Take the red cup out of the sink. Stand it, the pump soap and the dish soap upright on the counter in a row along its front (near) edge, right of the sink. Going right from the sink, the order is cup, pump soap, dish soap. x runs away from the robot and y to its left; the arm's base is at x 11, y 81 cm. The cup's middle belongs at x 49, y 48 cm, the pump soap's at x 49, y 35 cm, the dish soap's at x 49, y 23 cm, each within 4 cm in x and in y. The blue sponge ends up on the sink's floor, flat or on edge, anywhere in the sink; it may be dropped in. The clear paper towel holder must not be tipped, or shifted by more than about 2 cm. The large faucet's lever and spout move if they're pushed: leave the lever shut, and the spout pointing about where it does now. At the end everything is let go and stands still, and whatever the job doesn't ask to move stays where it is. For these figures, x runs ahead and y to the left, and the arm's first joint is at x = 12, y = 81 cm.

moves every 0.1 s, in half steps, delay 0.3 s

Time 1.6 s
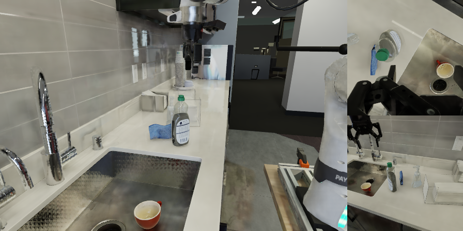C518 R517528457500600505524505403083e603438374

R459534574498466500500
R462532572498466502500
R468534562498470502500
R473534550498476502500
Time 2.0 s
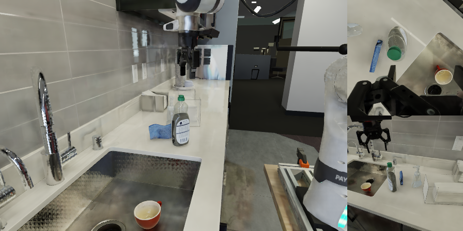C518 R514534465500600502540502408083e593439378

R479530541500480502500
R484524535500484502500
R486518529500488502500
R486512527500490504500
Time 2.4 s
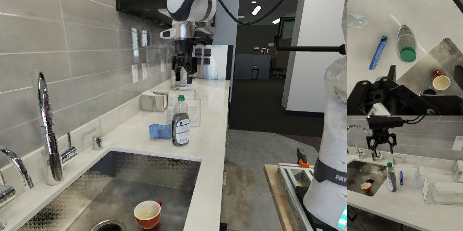C518 R511540471501600500552500415083e584442382

R486510525502490504500
R486510525502490504500
R488512525500490504500
R489508523500492504500
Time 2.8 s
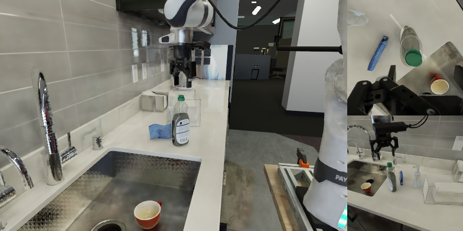C518 R510544473502600500557499418083e580443384

R489502521502494504500
R489498519
R489494517
R489492515
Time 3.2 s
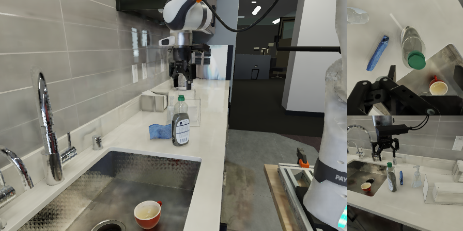C518 R510546474502600499560498420083e579444385

R489494515
R491494513
R495498510
R498500506
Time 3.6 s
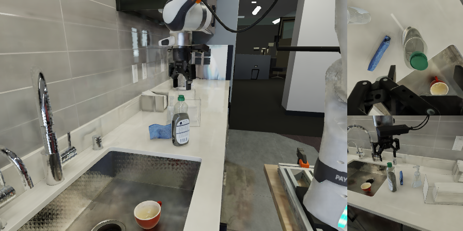C518 R509546475501600500561499421083e578444385

hold
hold
hold
hold
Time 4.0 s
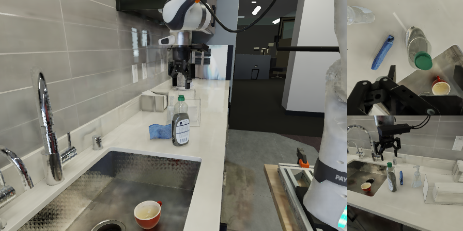C518 R508546477500600500561500421083e578444385

hold
R500530496
R500560494
R502562492
R505576490
R507578488
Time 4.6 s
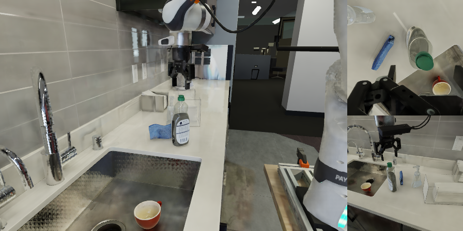C518 R508547477500600500561501421083e577445386

R507574488
R507568486
R507554486
R505540488
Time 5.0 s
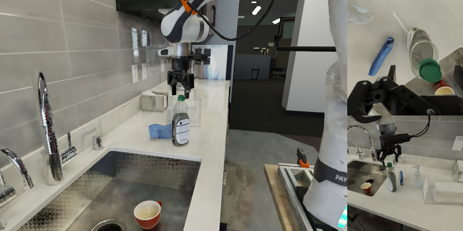C518 R508557477500600501561500421083e573447387

R505526488
R505518488
R505510488498500502460
R505506488498500502460
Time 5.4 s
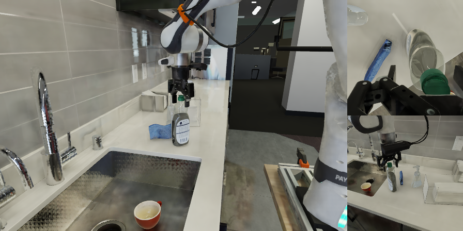C518 R508565477501600501561500421083e570448388

R505504488498500502460
R505504488500500502460
R503504488500500502460
R503502488500500500460
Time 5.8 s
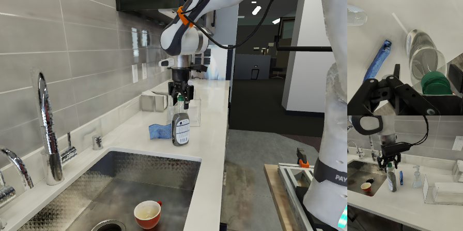C518 R508567477500600500561500421066e569449389

R503500490498500500460
R503502490498500500460
R503502490498500500460
R503502490498500500460
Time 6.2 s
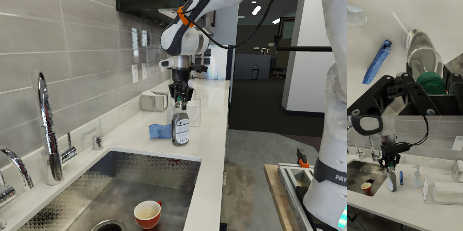C518 R508567477500600500561500421041e570449389

R503502490
R502502492
R504502494
R504502496
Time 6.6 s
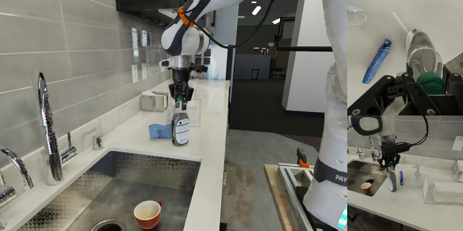C518 R508567476500600500561501421040e570448389

R504486498
R504470498
R504442498
R502412500
R500414506
R497422512
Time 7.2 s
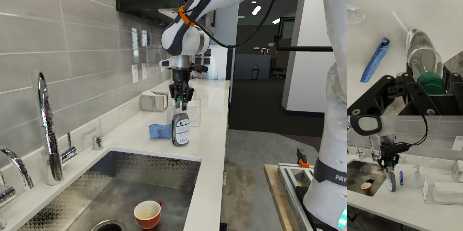C518 R509567475499600499561500421040e571448388

R497440516
R499456518504502498490
R499464520506502496490
R499468518504504496490
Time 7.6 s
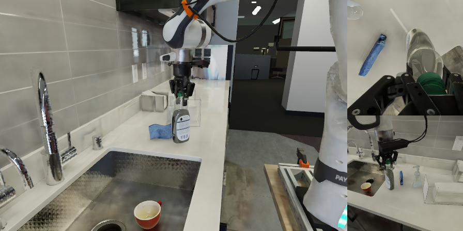C518 R509561473498600498562499422040e574446387

R497476514
R499484510
R500494506
hold
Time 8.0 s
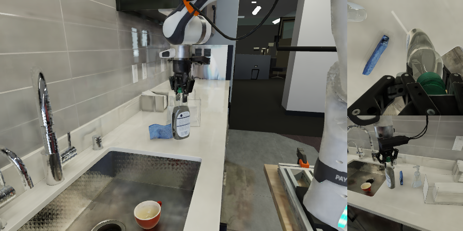C518 R509557474500600499561500421040e575446386

R500506498
R498506498
R498506498
R500506500
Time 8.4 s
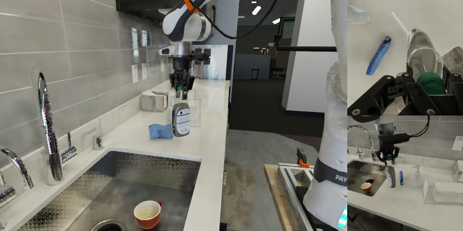C518 R509555476500600500561500420040e575445387

R502506500
R502506500
R502506500
R500504500
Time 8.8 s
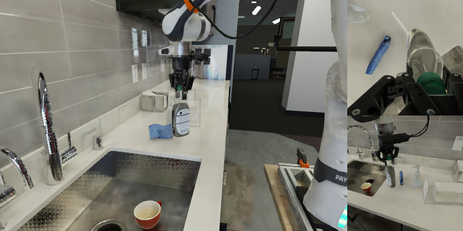C518 R509555475500600500561500421040e575445386

hold
hold
hold
hold
R517492523502506502490
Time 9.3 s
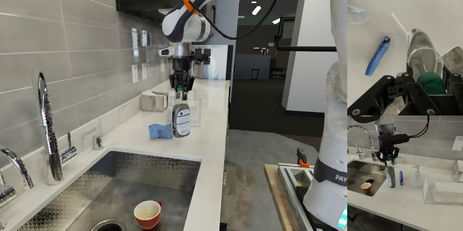C518 R509556475500600499561499420040e575446387

R535484546502514502490
R546478561502518502490
R554482573500520502490
R553490577500522502490
R553498579498522502490
R536504564496518502490
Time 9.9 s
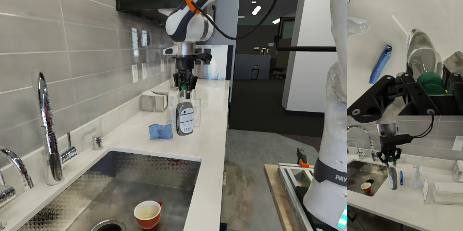C518 R514555480500600501556500417040e575446387

R534508564496518502490
R534508568496518502490
R539508577496518502490
R532506566496516502490
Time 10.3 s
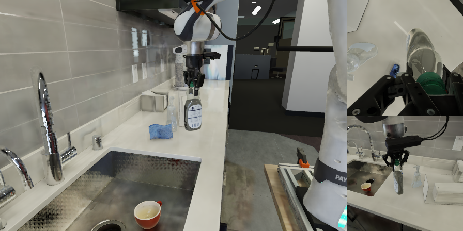C518 R524554491501600502547501412040e576447391

R536506570496516502490
R537506574496516504490
R543508581498516504490
R536506570498514504490
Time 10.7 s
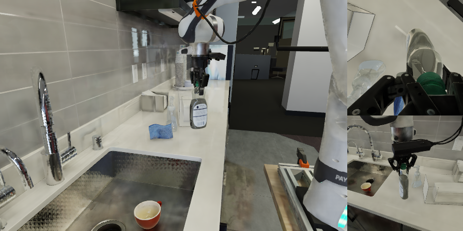C518 R531556500501600501538501408040e573449395

R538508572496514504490
R538508572496514504490
R539510579496514504490
R536510570498512504490
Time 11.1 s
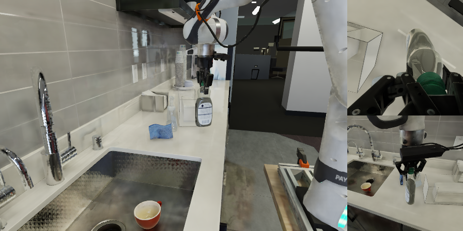C518 R539557509502600502529501404040e572452400

R526522560498510504490
R515532545496508504490
R506536534496506504490
R502536530496506504490
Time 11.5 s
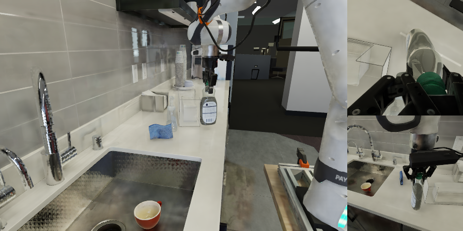C518 R546558518502600502521501402040e571456405

R500530526498504506490
R498524526498504506490
R498520526500504506490
R498518526500504506490
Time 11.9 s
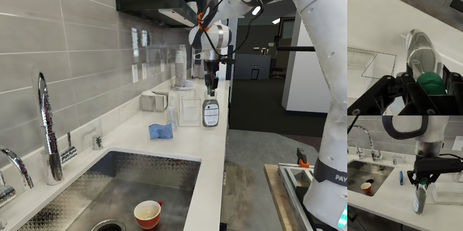C518 R549562521503600501517500401040e569460409

R496518526500504506490
R496518526500506506490
R495514522500504508490
R493512520500504508490
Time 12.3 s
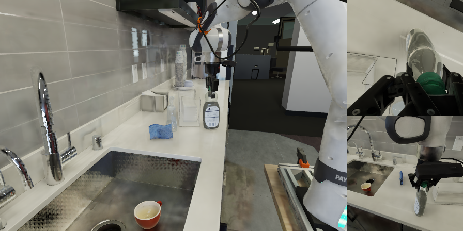C518 R550565523503600500515500401040e568461411

R491508517500502508490
R491504517502502506490
R489504515502502506490
R489504515500502506490
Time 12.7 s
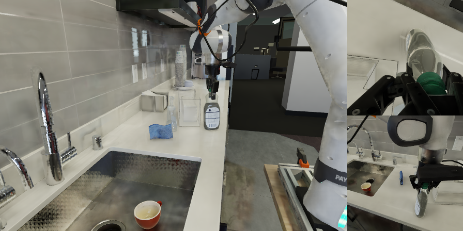C518 R551567524503600500514499401040e568463412

R491506513500502506490
R495504512
R500504506
hold
R498502498
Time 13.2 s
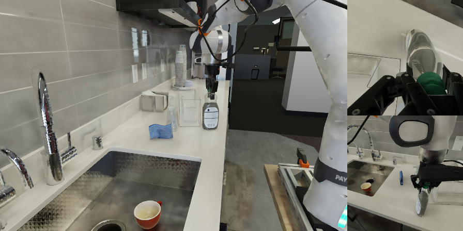C518 R550567525500600500513500401040e568463413

R498502496
R498502496
R500502496
R500502494
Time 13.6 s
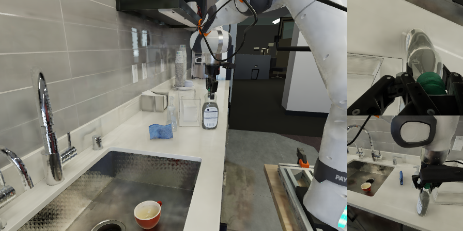C518 R550567526500600500512500401040e568464414

R500502494
R500502494
R500502494
R500502494500498500539
R500502494500498500539
R500502494500498500539
R502502496500500500533
R502502496500500500524
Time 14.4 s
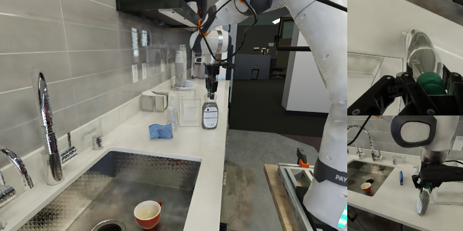C518 R549567526500600500513500401043e568464414

R502502496500500500515
R502502496500500500507
R502502496
hold
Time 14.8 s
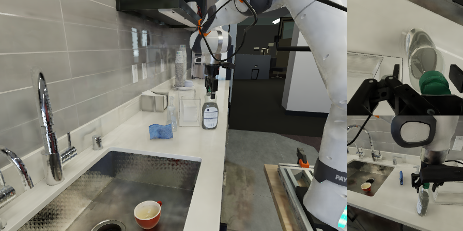C518 R549567526500600500513500401076e568464414

hold
hold
hold
hold
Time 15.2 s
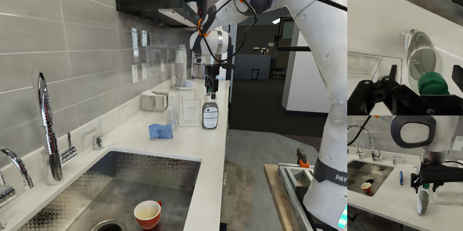C518 R549568526500600500513500401079e568464414

hold
R492462500500516500500
R484426499500532500500
R462416498500546500500
R442420494500554500500
R426444493498556498500
R418468495498558496500
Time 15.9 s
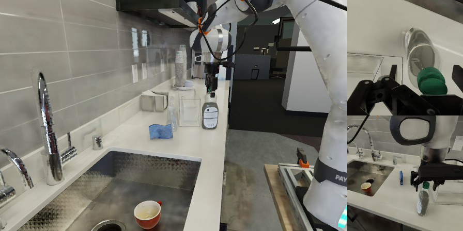C518 R548564526499600500506500400079e568463413

R414484497496560496494
R414490503498560494494
R413494507498560494493
R415498511498560492500
